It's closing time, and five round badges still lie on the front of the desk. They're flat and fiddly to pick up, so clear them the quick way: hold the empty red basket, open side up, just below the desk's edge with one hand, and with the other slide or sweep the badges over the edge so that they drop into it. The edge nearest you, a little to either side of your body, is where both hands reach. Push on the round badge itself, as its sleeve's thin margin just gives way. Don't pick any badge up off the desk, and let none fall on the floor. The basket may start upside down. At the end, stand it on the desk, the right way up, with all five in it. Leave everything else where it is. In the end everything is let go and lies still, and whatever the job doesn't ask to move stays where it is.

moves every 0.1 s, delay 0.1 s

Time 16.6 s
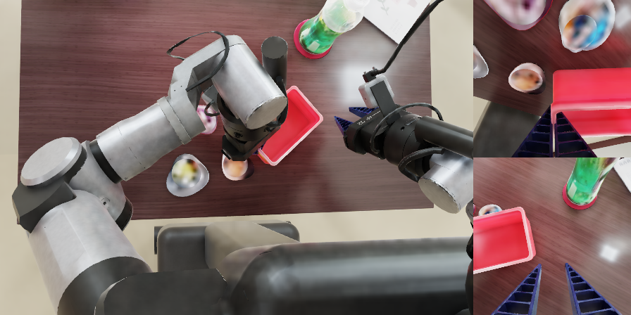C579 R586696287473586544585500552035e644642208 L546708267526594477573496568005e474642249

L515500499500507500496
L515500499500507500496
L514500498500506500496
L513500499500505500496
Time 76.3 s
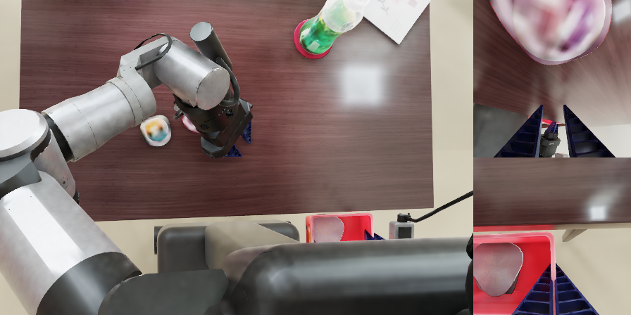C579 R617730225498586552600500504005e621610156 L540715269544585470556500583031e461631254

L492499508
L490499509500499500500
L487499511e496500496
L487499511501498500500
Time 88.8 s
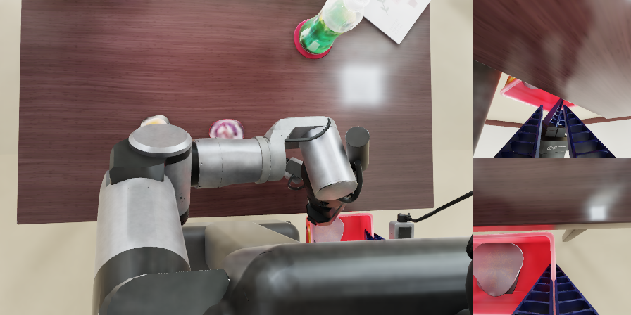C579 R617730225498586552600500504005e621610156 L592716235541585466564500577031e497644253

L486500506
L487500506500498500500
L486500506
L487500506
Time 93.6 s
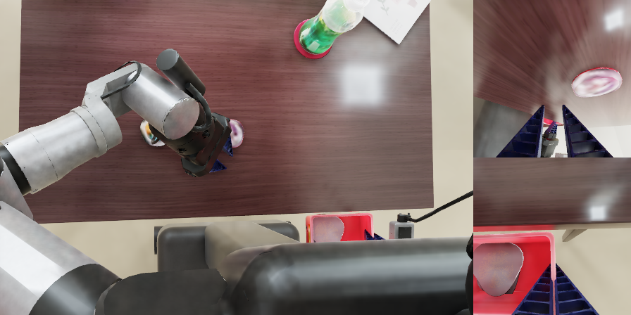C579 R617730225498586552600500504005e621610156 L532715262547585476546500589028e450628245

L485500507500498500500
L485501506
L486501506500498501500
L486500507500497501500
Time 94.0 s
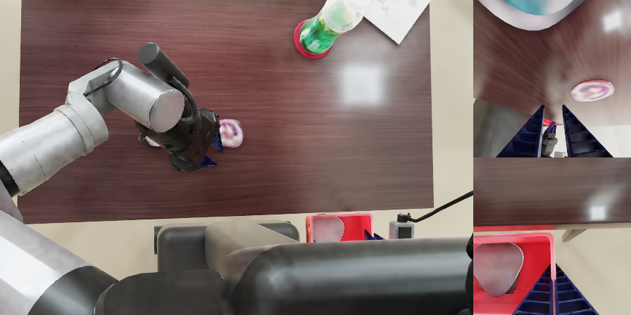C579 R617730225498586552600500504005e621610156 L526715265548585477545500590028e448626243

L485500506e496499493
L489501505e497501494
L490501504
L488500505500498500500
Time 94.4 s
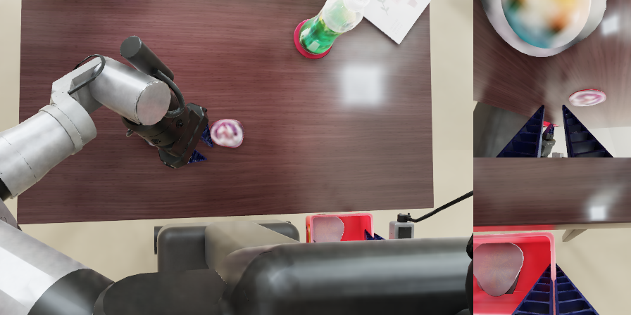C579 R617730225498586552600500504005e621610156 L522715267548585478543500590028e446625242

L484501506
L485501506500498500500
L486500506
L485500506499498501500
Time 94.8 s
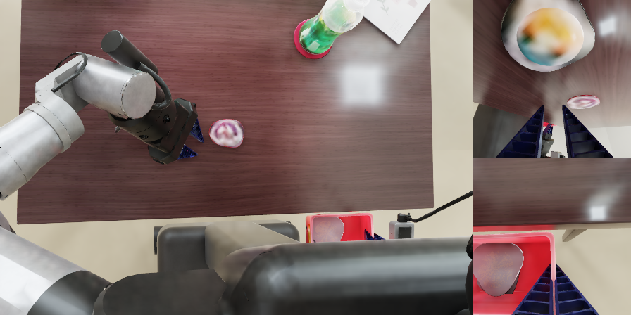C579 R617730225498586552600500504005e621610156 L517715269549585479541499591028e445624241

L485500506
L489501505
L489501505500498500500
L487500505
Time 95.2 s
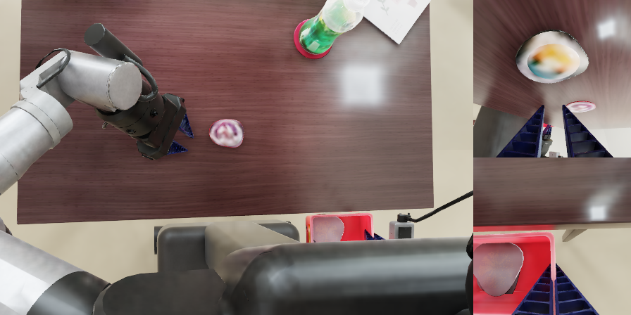C579 R617730225498586552600500504005e621610156 L512715271549585479539500592028e444623241

L484500506500498500500
L485500506
L485501506500498501500
L485500506
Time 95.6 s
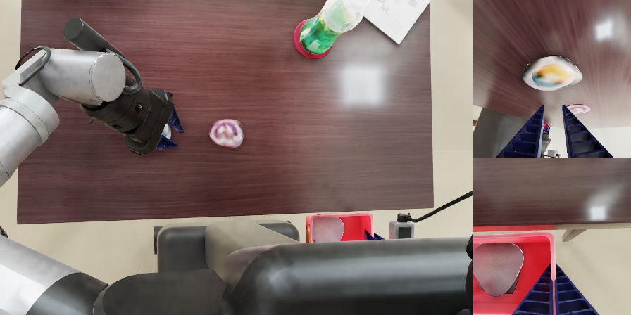C579 R617730225498586552600500504005e621610156 L506715274550585481538499593028e443622240

L486500505499498500500
L489500504
L488501505500498501500
L487500506
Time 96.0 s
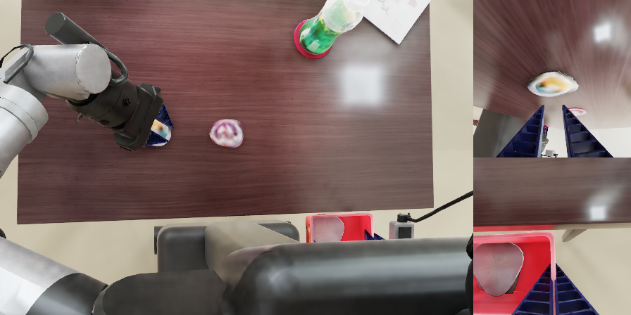C579 R617730225498586552600500504005e621610156 L502715276550585481535500593028e443621240

L486500505
L487500505500498500500
L488500506
L489500504
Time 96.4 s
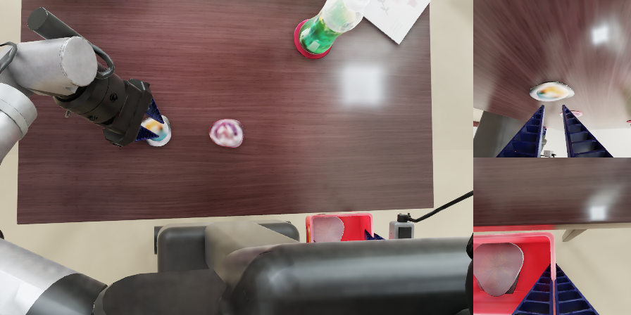C579 R617730225498586552600500504005e621610156 L497715278550585482534499594028e442621240

L491500504
L492500504500499500500
L493500504
L493500503500499500500
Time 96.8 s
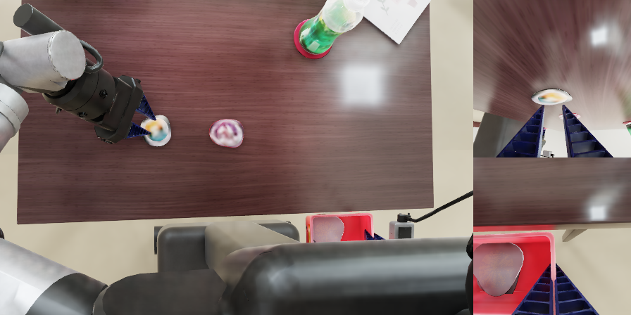C579 R617730225498586552600500504005e621610156 L493715279550585483533500594028e442620240

L496499502
L497500501
L495502501
L495502502499499500500
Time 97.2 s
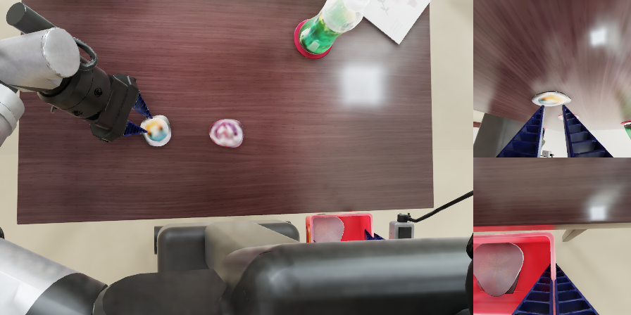C579 R617730225498586552600500504005e621610156 L491716280550585483532499595028e442620240

L496501503
L496501503
L496502502
L497502502500499500500
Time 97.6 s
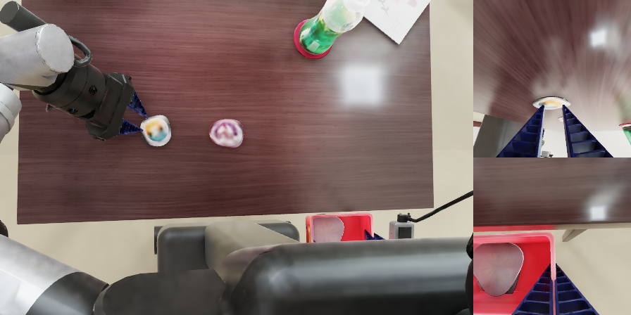C579 R617730225498586552600500504005e621610156 L489716281550585483532500595028e443621241

L498501502
L499502502
L499504501
L499504501
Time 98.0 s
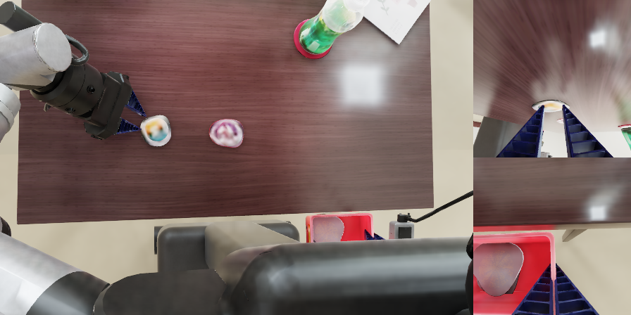C579 R617730225498586552600500504005e621610156 L488718281550585484531500595028e444622241

L499504500
hold
hold
hold
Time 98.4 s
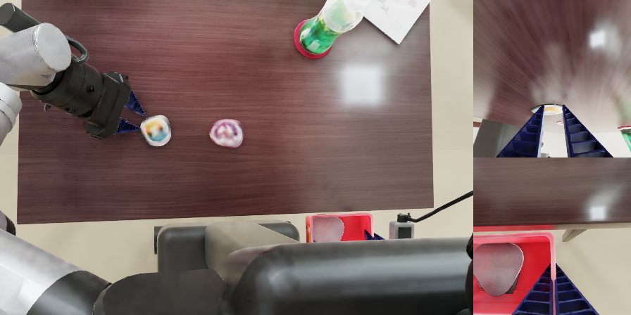C579 R617730225498586552600500504005e621610156 L488719282550585484531500595028e444622242

hold
L502500498
L505500498
L509500497
L511501495500501500500
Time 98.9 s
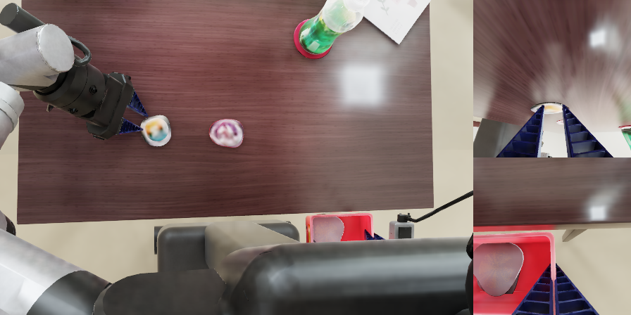C579 R617730225498586552600500504005e621610156 L490718281551585484531500595028e444623242

L512501494500504500500
L513501495500506500500
L515500496500506500500
L509500497500504500500
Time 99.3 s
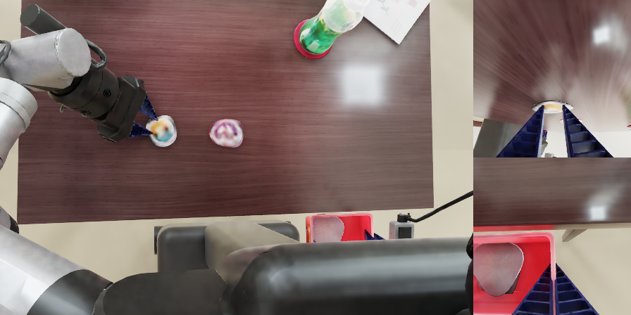C579 R617730225498586552600500504005e621610156 L495719279550585481536500593028e445623242

L509500496500504500500
L511500494500504501500
L515500493500505500500
L514501494500505500500
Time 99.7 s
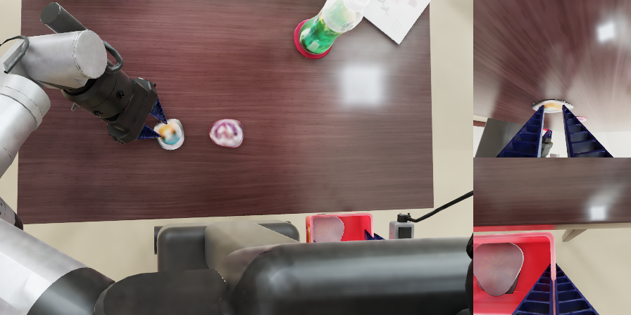C579 R617730225498586552600500504005e621610156 L499719278548585478541500591028e446624243

L509501496500503500500
L509500494500503500500
L511501493
L514501492500502500500
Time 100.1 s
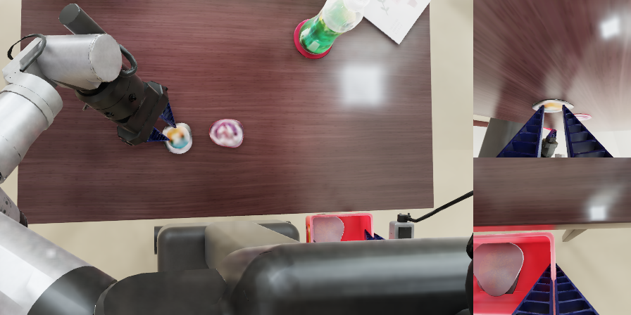C579 R617730225498586552600500504005e621610156 L503718276547585476546500589028e447624244

L513501492500503500500
L508501495
L508501495
L511501493500499500500
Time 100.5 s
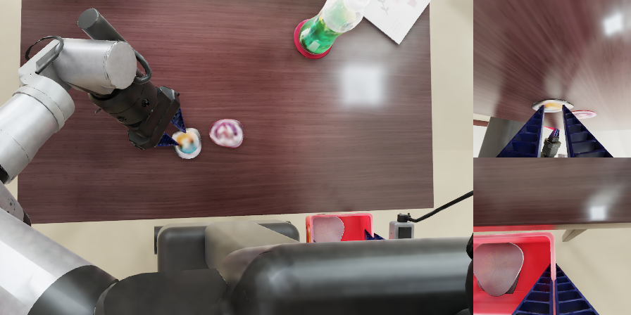C579 R617730225498586552600500504005e621610156 L508718274546585475548500587028e448625245

L513501491
L512501490
L512501491500498500500
L513501491500497500500
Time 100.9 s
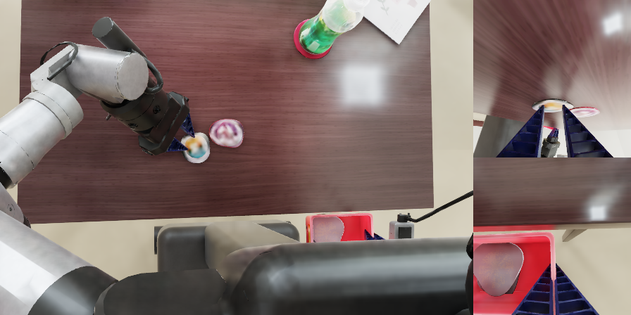C579 R617730225498586552600500504005e621610156 L513718271547585476547499588028e448626244

L512501490499497500500
L510501491499497500500
L510501492500496500500e499506490
L512501491500496500500e499506489
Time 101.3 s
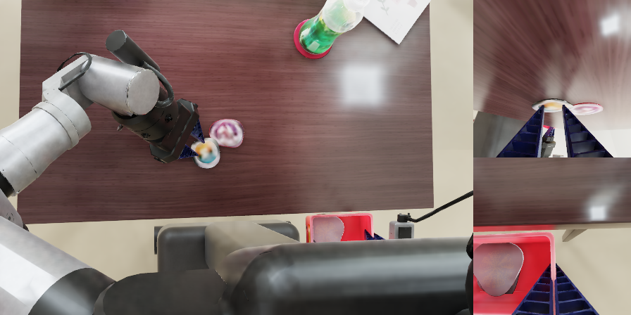C579 R617730225498586552600500504005e621610156 L518718269548585478543500590028e448627242

L514501490500495500500
L510501492500496500500
L509501492499498500500
L511501493500497501500
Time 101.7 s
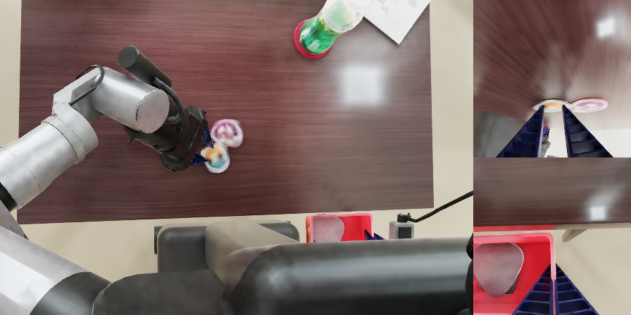C579 R617730225498586552600500504005e621610156 L523718266549585481537500593028e447628238

L514501492500497500500
L511501492
L510501494500498500500
L512501494
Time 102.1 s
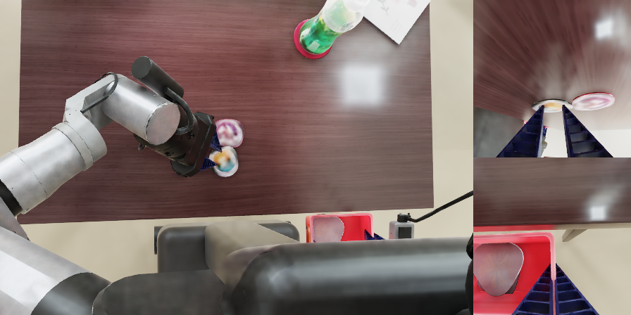C579 R617730225498586552600500504005e621610156 L528719264550585483534500594028e448630238

L514501492499498500500
L513501492
L512501492
L513501493500499500500
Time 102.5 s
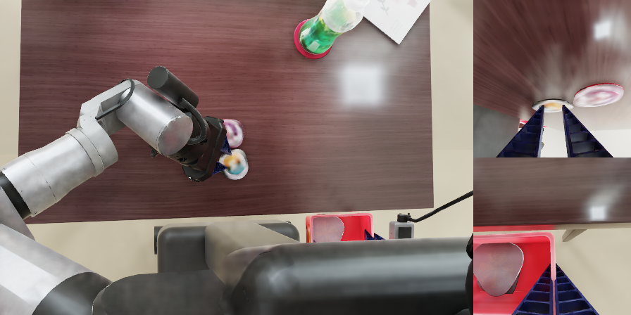C579 R617730225498586552600500504005e621610156 L533718262550585484531500595028e450631237

L514501493
L513501492500499500500
L513501493e506508494
L514501493e507509494
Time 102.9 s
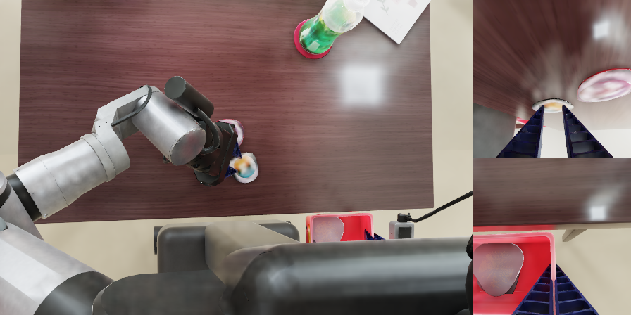C579 R617730225498586552600500504005e621610156 L539718261550585485530499595028e452634237

L513501493
L512501494499499500500
L508501495
L509500495
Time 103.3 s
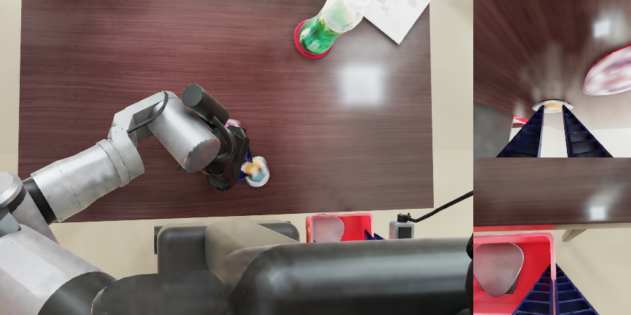C579 R617730225498586552600500504005e621610156 L544719259551585485529500596028e455637236

L511501495
L513501493
L513500495500501500500
L509500496
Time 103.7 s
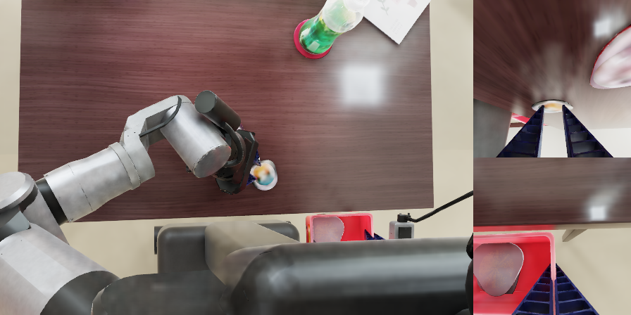C579 R617730225498586552600500504005e621610156 L548719257551585485529500596028e457639236

L509500497500501500500
L511501496500502500500
L513501495
L512501496500502501500
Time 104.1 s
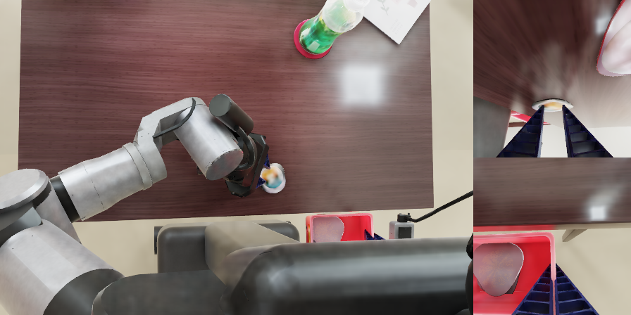C579 R617730225498586552600500504005e621610156 L553718256551584484531500595028e460640237

L508501497
L508501497500502500500
L510501496500502500500
L512501494500503500500
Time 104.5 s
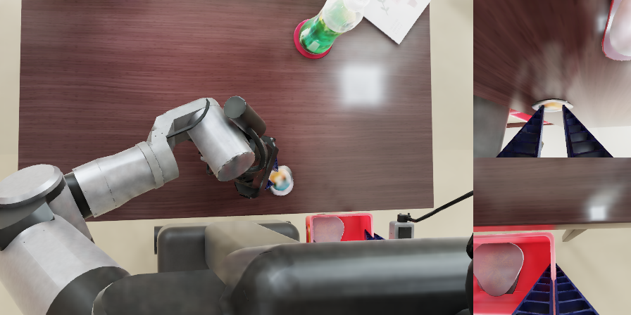C579 R617730225498586552600500504005e621610156 L558718254550585482534500594028e464642239

L512501495500503501500
L508502497e510505499
L508501496500503500500e510505499
L510501496500504500500
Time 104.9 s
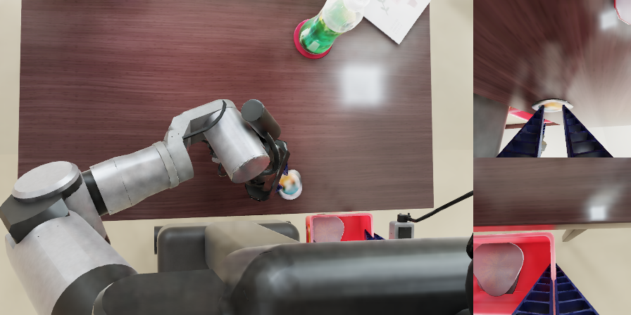C579 R617730225498586552600500504005e621610156 L563719253549585481537500593028e468644240

L512501495500504501500
L512501495500504501500
L507501497
L507501496500503500500
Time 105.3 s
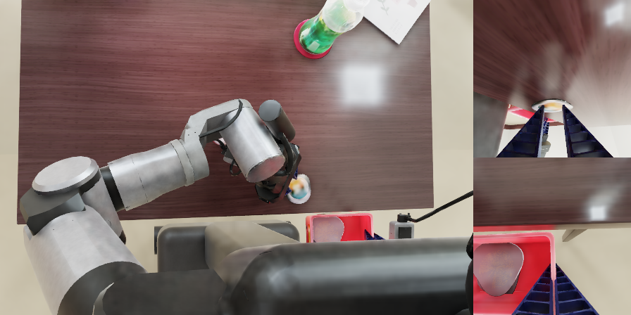C579 R617730225498586552600500504005e621610156 L568719251548585477543500590028e474645242

L510501494500504500500
L512501493500505500500
L512502494500505500500
L507502496500503501500
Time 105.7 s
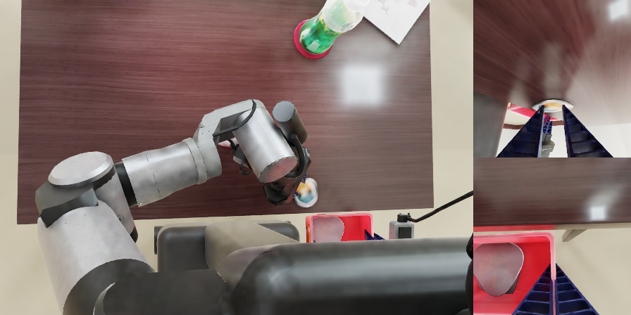C579 R617730225498586552600500504005e621610156 L572719249547585475548499588028e477646243

L507501495500503501500
L510501494500504500500
L511501493500504500500
L510501493500503501500
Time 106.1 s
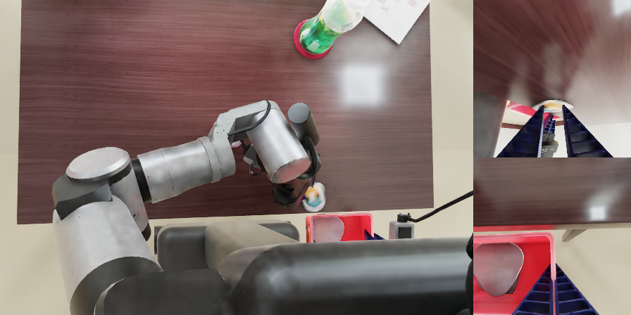C579 R617730225498586552600500504005e621610156 L577719246546585472553499585028e483647245

L507502495
L507502495500503500500
L509502493500504500500
L510502491499504501500
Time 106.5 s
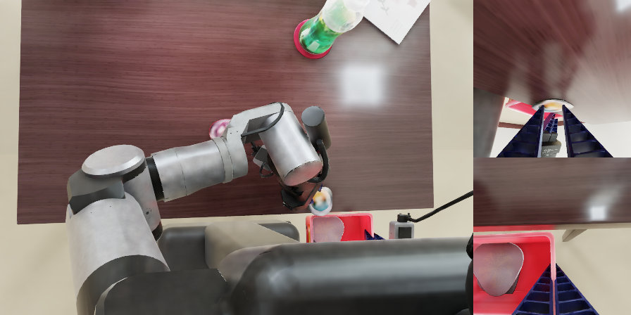C579 R617730225498586552600500504005e621610156 L581719244545585471557499582028e487647246

L510502491500505501500
L506501495500503501500
L505502495500502501500
L508501493500503500500
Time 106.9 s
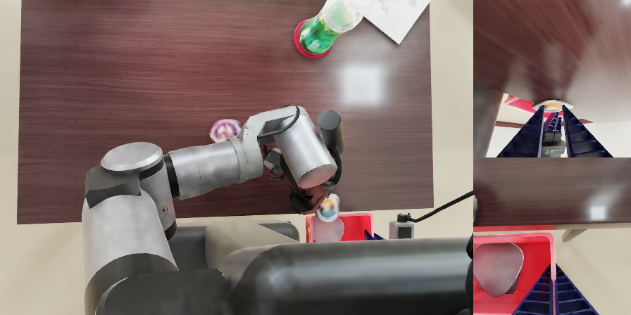C579 R617730225498586552600500504005e621610156 L585719241542585468561500579028e492647247

L510501491500504500500e511496508
L510502491500503501500e512495510
L506501496
L506501494
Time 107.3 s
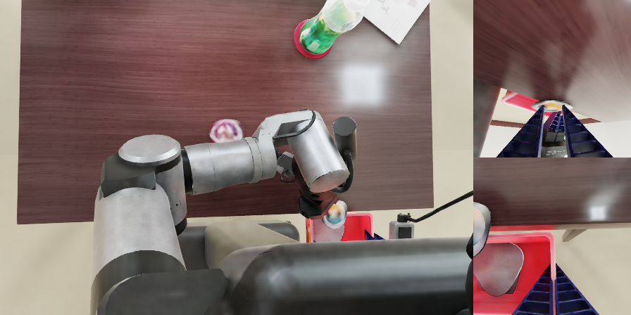C579 R617730225498586552600500504005e621610156 L589719238541585466564500577028e496646249

L508501493
L510501490
L507501493
L500493498e498495509
